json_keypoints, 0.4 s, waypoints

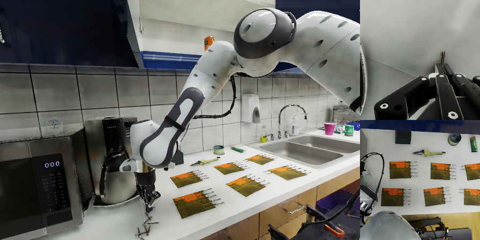R 487 409 13, 0 0 -100, -91 -41 0, 5. Camera -46 487 424, 91 -39 -13, -40 -91 -5
{"arm": {"points": [486.4, 409.1, 132.9, 497.8, 414.4, 12.9, 475.2, 404.2, 12.9]}}

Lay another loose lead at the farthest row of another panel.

{"arm": {"points": [482.8, 407.6, 164.2, 491.8, 411.8, 44.2, 473.5, 403.6, 44.2]}}
